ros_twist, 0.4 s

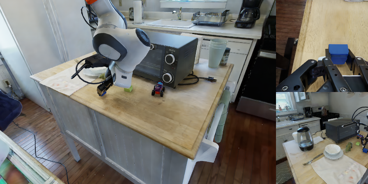R 442 -89 30, -4 64 -77, 100 5 -1, 32. Camera 22 -557 413, 70 45 -55, 52 -85 -4

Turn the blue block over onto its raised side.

twist: {linear: {x: -0.001, y: 0.003, z: 0.006}, angular: {x: -1.11, y: -0.05, z: 0.00}}
gripper: {position: 0.000}
